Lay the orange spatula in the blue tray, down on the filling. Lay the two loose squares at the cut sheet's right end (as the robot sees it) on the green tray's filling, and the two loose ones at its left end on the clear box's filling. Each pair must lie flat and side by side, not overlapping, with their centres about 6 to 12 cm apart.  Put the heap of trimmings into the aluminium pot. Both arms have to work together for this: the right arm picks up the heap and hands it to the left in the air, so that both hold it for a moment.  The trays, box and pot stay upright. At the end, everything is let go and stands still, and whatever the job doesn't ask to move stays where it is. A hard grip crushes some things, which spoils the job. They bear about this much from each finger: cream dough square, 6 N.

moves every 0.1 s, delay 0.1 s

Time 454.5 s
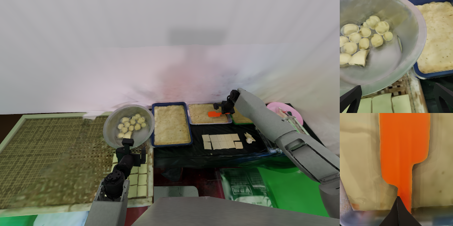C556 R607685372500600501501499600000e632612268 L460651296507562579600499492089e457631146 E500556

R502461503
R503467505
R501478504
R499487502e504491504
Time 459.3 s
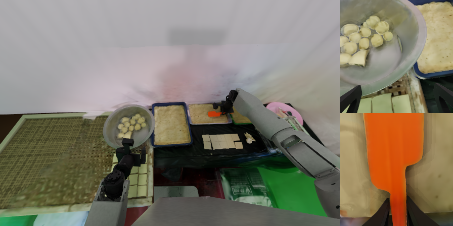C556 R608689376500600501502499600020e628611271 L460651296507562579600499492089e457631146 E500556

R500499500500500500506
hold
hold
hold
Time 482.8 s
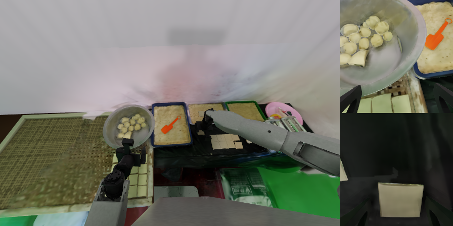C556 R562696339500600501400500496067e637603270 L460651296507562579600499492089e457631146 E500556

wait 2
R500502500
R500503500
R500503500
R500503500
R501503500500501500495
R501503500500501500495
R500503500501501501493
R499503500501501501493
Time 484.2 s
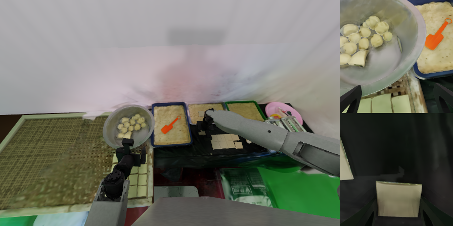C556 R564696340502600501400502496052e637603270 L460651296507562579600499492089e457631146 E500556

R495503497
R495502497
R495502497
R494494497
R493485497
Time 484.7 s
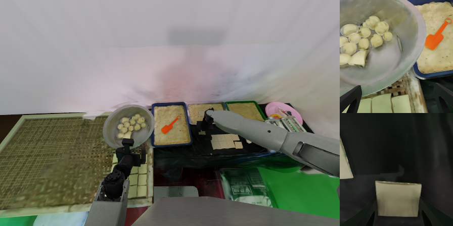C556 R564696340501600501400501497051e638603270 L460651296507562579600499492089e457631146 E500556

R494469497e510482505
R496457499e513476507
R501455508
R503461511
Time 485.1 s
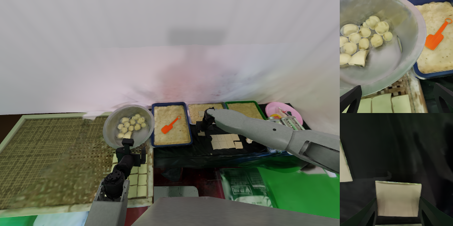C556 R561687337499600499400499496051e640599271 L460651296507562579600499492089e457631146 E500556

R501480502
R499492497
R499499495
R498498497
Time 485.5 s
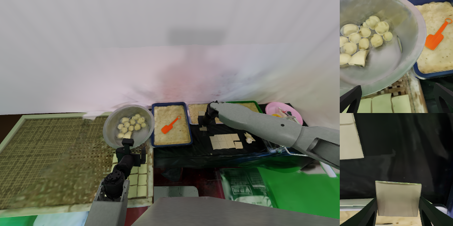C556 R562679340499600502400499497051e642595272 L460651296507562579600499492089e457631146 E500556

R498497498
R499497498
R499498498
R499498499
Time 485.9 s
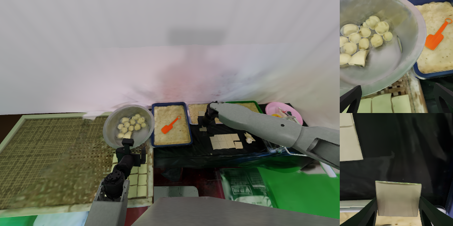C556 R561679340499600501400499497051e642595272 L460651296507562579600499492089e457631146 E500556

hold
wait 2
R503499503500504500500
R505499506500508500500
R511499512500514499500
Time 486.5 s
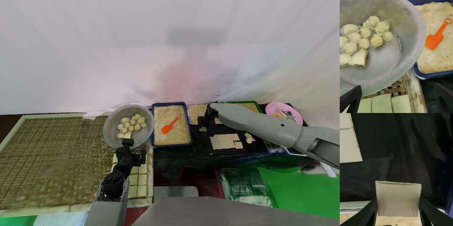C556 R561679339499600501400499500051e642595272 L460651296507562579600499492089e457631146 E500556

R515498518500520499500
R518499522500524500500
R519500523500526500500
R521501522500527499500
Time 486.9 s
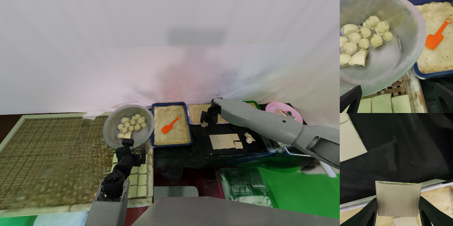C556 R568678347500600501404499529051e642595272 L460651296507562579600499492089e457631146 E500556

R520500522500527500500
R518500522500527500500
R519500523500527500500
R519501523500527500500
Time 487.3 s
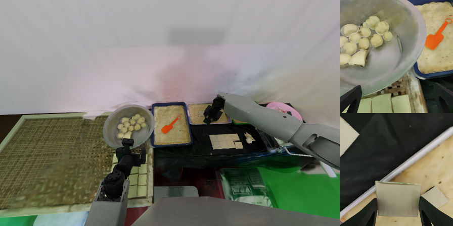C556 R576677357500600501423499564051e640596273 L460651296507562579600499492089e457631146 E500556

R519501522500527500500
R519501522500527500500
R518500522499527500500
R518500522499527500500
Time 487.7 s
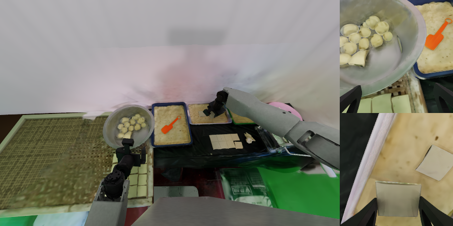C556 R584677366501600501454499589051e638598275 L460651296507562579600499492089e457631146 E500556

R518500522500527500500
R515509518500522500500
R512519514500517500500e484513504
R504527506500508500500e484515501
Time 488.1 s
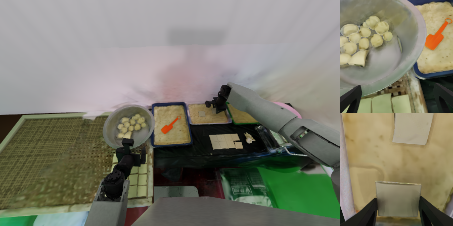C556 R591678375501600501487499599051e633600277 L460651296507562579600499492089e457631146 E500556

R498533498
R497527495
R498518498
R500507501500500500524
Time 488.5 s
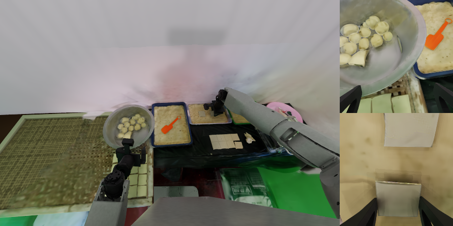C556 R591689375501600500491500600051e629604278 L460651296507562579600499492089e457631146 E500556

R501502502500500500524
R501499502500500500513
R501499502
R501498502
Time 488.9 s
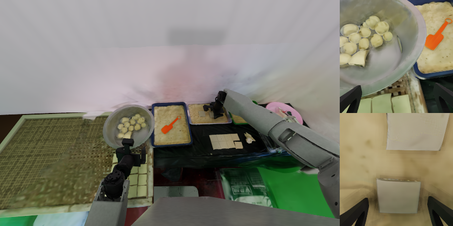C556 R591691374500600499491501600073e628605277 L460651296507562579600499492089e457631146 E500556

R501498502
R501498502
R501498501
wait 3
R499492500
R499485500
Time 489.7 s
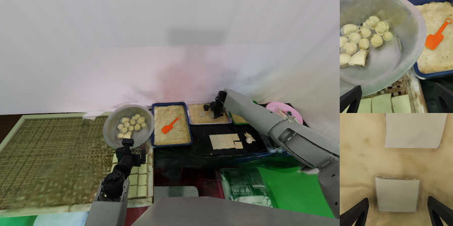C556 R591691375501600499491501600073e628605278 L460651296507562579600499492089e457631146 E500556

R503472494
R511463488
R524474471501502500500
R533489458501503499500
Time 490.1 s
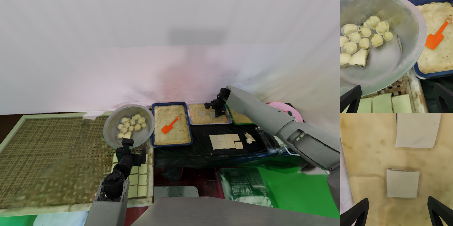C556 R591680372500600501490499600073e635602274 L460651296507561579600499492089e457631146 E500556

R537501446499503499500
R537510439497503499500
R535507442498503500500
R534502447
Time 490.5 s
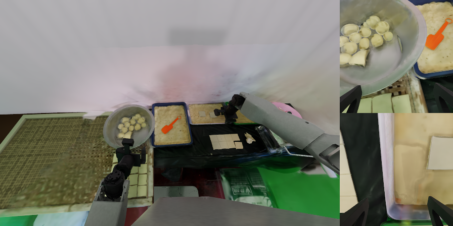C556 R604678353500600501494499600073e650596259 L460651296507561579600499492089e457631146 E500556

R535501448499502499500
R535501447499503499500
R534501445499503500500
R534503443498503500500
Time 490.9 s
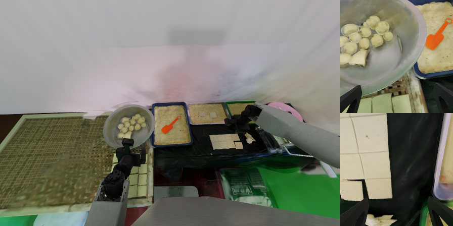C556 R616678335499600502497498600073e663588243 L460651296507561579600499492089e457631146 E500556

R534503446498502499500e521470459
R532503450499502499500
R522516463
R511529472
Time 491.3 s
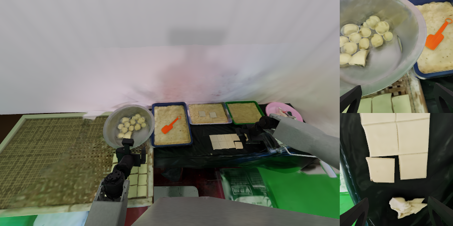C556 R628678319499600503501497600073e670578230 L460651296507562579600499492089e457631146 E500556

R504528488
R497521496
R497515499
R500513499
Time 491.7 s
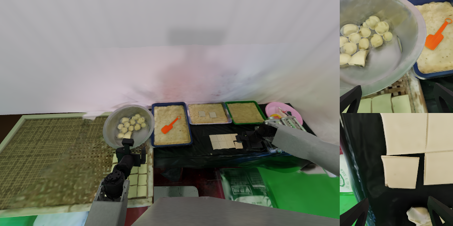C556 R630688314500600500501500600073e671579228 L460651296507561579600499492089e457631146 E500556

R500508498
R500504497
R499501497
R500501498
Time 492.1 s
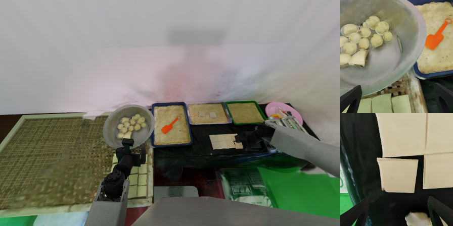C556 R630690314500600501501499600073e670581228 L460651296507561579600499492089e457631146 E500556

R500501498
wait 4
R498506499500500500495
R496512500499500500495
R496512499499500500493
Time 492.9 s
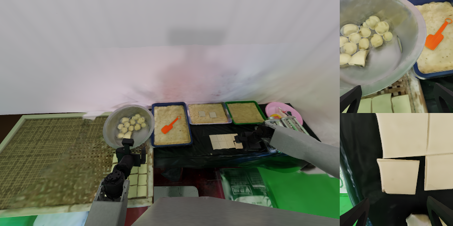C556 R630692314500600501501499600070e670582228 L460651296507561579600499492089e457631146 E500556

R496508500500500500493
R499504500500500500493
R501503501
R502503500
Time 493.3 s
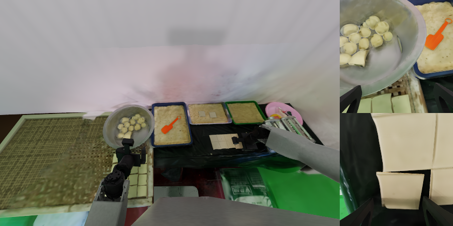C556 R628695314499600500501500600060e668585229 L460651296507561579600499492089e457631146 E500556

R501502500
R501502500
R500504499
R501503500
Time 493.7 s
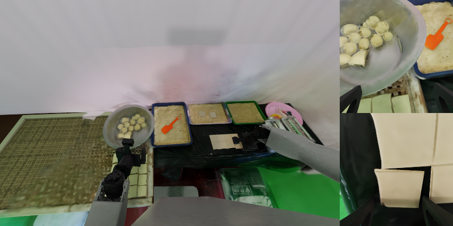C556 R629696314500600500501500600060e668585229 L460651296507561579600499492089e457631146 E500556

R501503500
R500503500
R500503499
R500503500
R501503500
R500503500
R500503500
R501503500
R501503499
R501503500
R500503499
R501503500
R500501500
R500498500
R500498499500500500495
R500499499500500500495
R501499500501500500493
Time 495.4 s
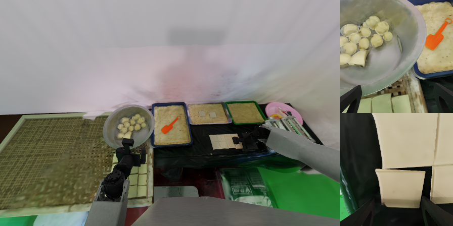C556 R629696313499600499501501600056e668585229 L460651296507561579600499492089e457631146 E500556

R501499501501500500493
R501499502501500499493
R500499503501500499494
R500499503
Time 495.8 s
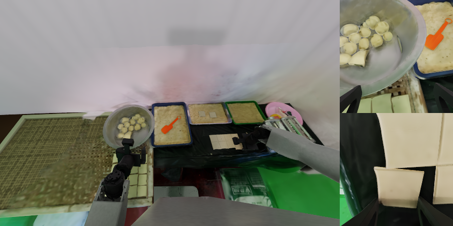C556 R629696313499600499501501600047e668585229 L460651296507561579600499492089e457631146 E500556

R500499504
R500499503
R500499503
R501491503
R503483503
R503471500
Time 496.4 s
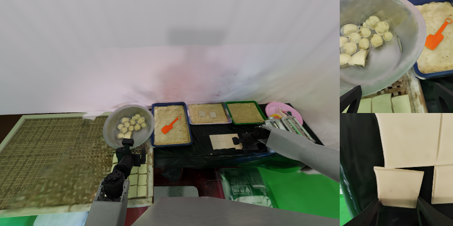C556 R629695313500600500501500600046e669584229 L460651296507561579600499492089e457631146 E500556

R504462498
R503463500
R502469500
R501483497
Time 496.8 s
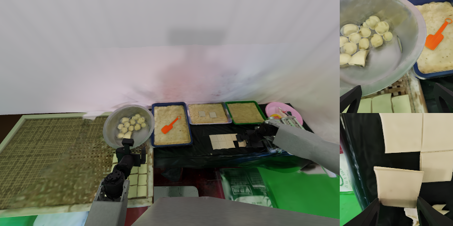C556 R630683314500600502500498600046e671578227 L460651296507561579600499492089e457631146 E500556

R500493495
R499497496
R499497496
R498497496
R499497496
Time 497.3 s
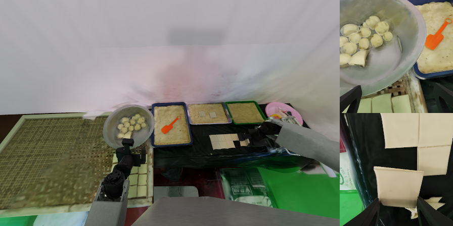C556 R630681314501600501501499600046e672576227 L460651296507561579600499492089e457631146 E500556

R499498498
R500498499
hold
hold
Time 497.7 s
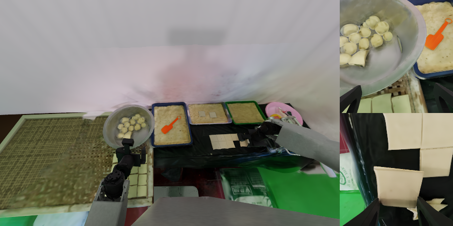C556 R630681313500600500501500600046e672576227 L460651296507561579600499492089e457631146 E500556

hold
R501499507
R504499515500499500500
R509498532501498500500
R511497545501497500500
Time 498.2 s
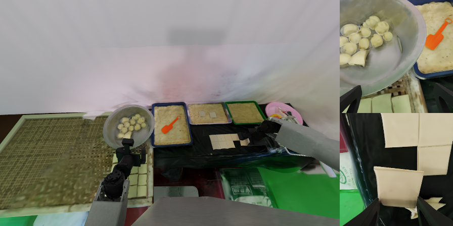C556 R631681315500600499500501600046e671576228 L460651296507561579600499492089e457631146 E500556

R513496557501497500500
R513496561501497501500
R513496563502497501500
R513496562502497500500
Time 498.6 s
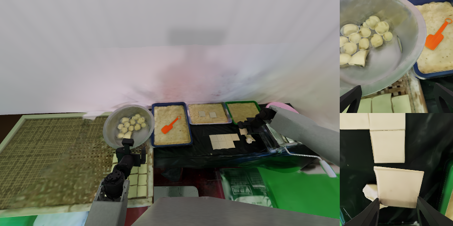C556 R637680337500600499495501600046e665586240 L460651296507561579600499492089e457631146 E500556

R513496561501497500500
R512496562501497501500
R510501558501497501500
R508508551501497500500e462517545
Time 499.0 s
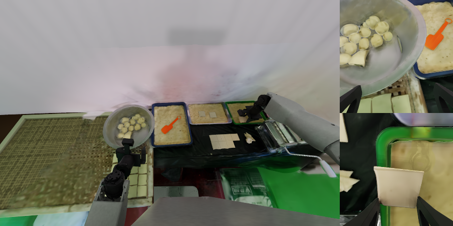C556 R643679360500600500490500600046e654594256 L460651296507561579600499492089e457631146 E500556

R502519529e469517529
R496528511
R496529498
R502523495
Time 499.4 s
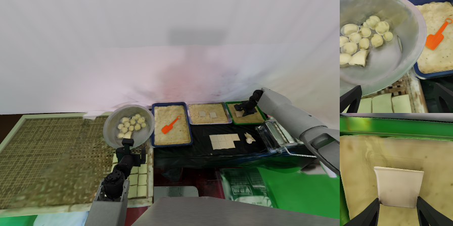C556 R643685372499600501487499599046e643599267 L460651296507561579600499492089e457631146 E500556

R503511497499501500529
R502504499500501500529
R501501499500500500517
R502500499
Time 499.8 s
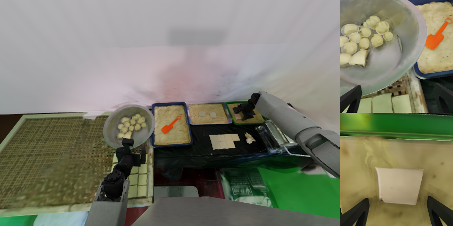C556 R644690371500600500488500599073e642601268 L460651296507561579600499492089e457631146 E500556

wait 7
R500493500
R500486500
R496475493
R494467485
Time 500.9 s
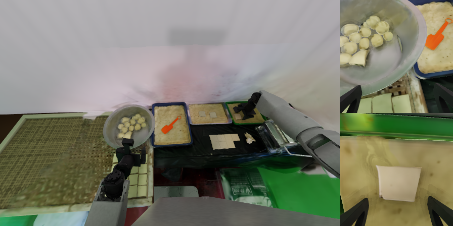C556 R643687371500600500488500599073e644600266 L460651296507561579600499492089e457631146 E500556

R487476469500501500500
R483492454499502499500
R478504443498502499500
R477507441
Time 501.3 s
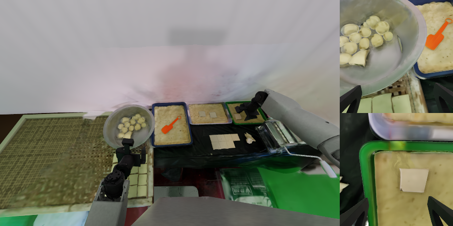C556 R638677360500600502491498600073e654595255 L460651296507561579600499492089e457631146 E500556

R475503445499501500500
R477501447499502500500
R478503451
R482505454499502500500
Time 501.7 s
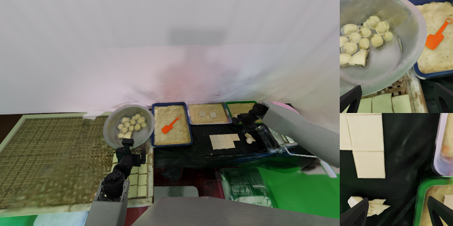C556 R627679339500600501493499600073e662591242 L460651296507561579600499492089e457631146 E500556

R488516470
R494527483
R499526494e493515498
R496520496e493514499
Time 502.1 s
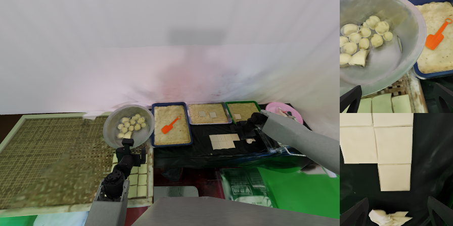C556 R624685330500600501495499600073e664590237 L460651296507561579600499492089e457631146 E500556

R496515496
R498513496
R499506499
R500503499
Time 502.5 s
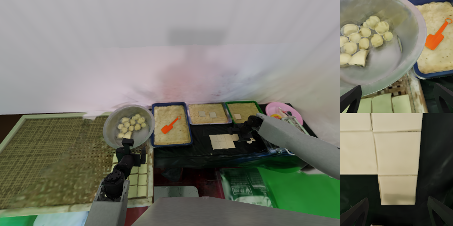C556 R623691329500600501495499600073e662594237 L460651296507561579600499492089e457631146 E500556

R499501498
R499501498
R499501498
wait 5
R500504500499500500495
R500509500499500500495
R499509500
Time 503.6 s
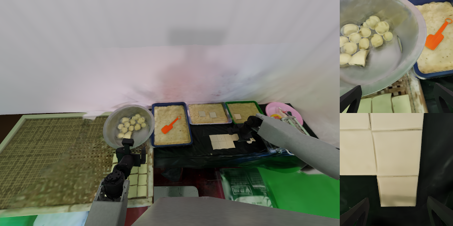C556 R624692329500600500495500600072e662594237 L460651296507561579600499492089e457631146 E500556

R499507500
R500504500
R501504500
R501504499
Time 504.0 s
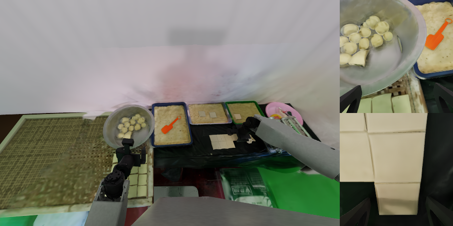C556 R623695329500600500495500600068e661596237 L460651296507561579600499492089e457631146 E500556

R500504500
R500503500
R500504500
R500504500
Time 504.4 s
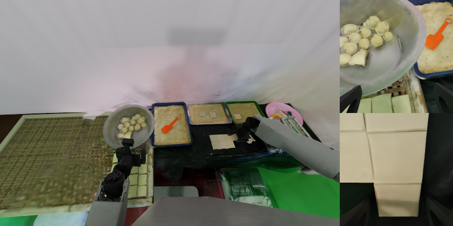C556 R623696329500600499495501600068e660597237 L460651296507561579600499492089e457631146 E500556

R500504500
R500504500
R500504499
R500504500
R500504500
R500504500
R500504500
R500504499
R500504500
R500504500
R500504500
R500504500
R500501500
R500498500
R500498500501499500495
R500499500501499500495
R500499500501500500493
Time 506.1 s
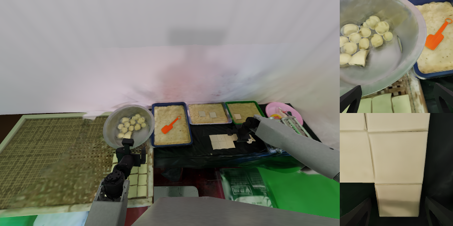C556 R623696329500600499495501600065e660597237 L460651296507561579600499492089e457631146 E500556

R501499501501500499493
R500499501501500500493
R500499501501500500493
R500499501501500500493
